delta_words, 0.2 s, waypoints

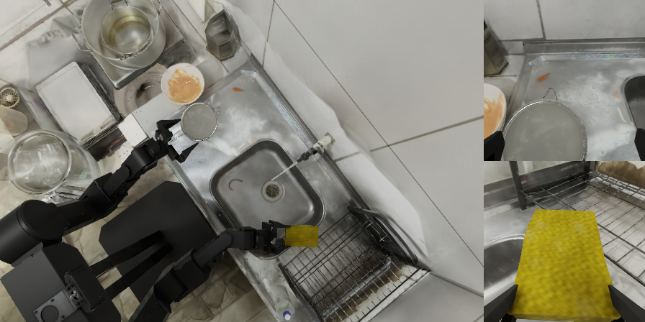R 165 1080 -168, 93 37 -1, -2 2 -100, 66. L -191 973 194, 74 37 57, 60 2 -80, 100. Camera 1287, 0 99 10, 100 0 0

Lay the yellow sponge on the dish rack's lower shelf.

R right 55 down 14 near 10 tipnear 1 cw 11 close 5 L right 1 down 1 near 2
